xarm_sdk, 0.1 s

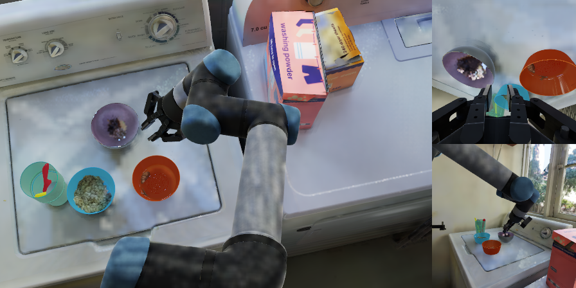R 635 51 143, -4 61 -79, -89 -39 -25, 23. Camera 151 -12 1274, 35 -7 -94, -19 -98 0
arm.set_servo_cartesian([635.3, 50.7, 143.0, -162.1, 34.0, -56.2])
arm.set_gripper_position(232)

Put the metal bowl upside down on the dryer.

arm.set_servo_cartesian([684.0, 71.1, 154.1, -167.6, 48.1, -75.2])
arm.set_gripper_position(234)
